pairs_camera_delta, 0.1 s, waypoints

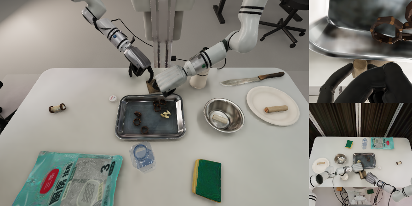R -70 -118 617, 4 43 90, 93 33 -19, 84, tips -42 75 135, -52 145 140, -39 71 78, -49 76 61, -64 78 50. L 38 -62 576, -23 5 97, -94 24 -24, 20, tips 19 96 118, 42 116 141, 33 73 79, 47 77 69, 61 81 58. Camera 469, -4 -54 -84

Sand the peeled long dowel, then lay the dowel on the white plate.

R: position x=+0 y=+0 z=+0 rotation rx=+0.0 ry=-0.1 rz=+0.1 grip=+6 thumb thumb_x=+0 thumb_y=+1 thumb_z=+0 index index_x=+0 index_y=-1 index_z=+0 | L: position x=-1 y=-4 z=+3 rotation rx=-0.1 ry=+0.0 rz=-0.5 grip=-20 thumb thumb_x=+0 thumb_y=+0 thumb_z=+1 index index_x=+0 index_y=+0 index_z=+0 ring ring_x=+0 ring_y=+0 ring_z=+0
